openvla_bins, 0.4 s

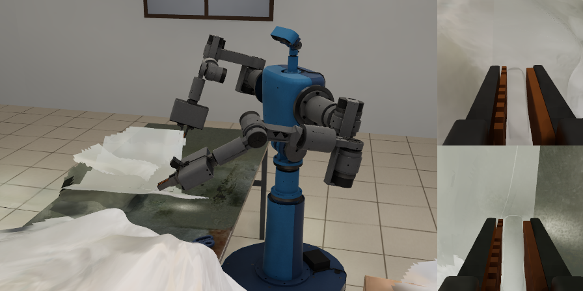R -149 -27 2000, -30 92 26, 95 27 13, 8. L -155 110 1375, -88 45 16, -1 -35 94, 8. Camera 904, 0 -94 -34

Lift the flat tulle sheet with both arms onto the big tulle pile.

120 142 119 122 123 129 0 126 134 118 128 126 128 0
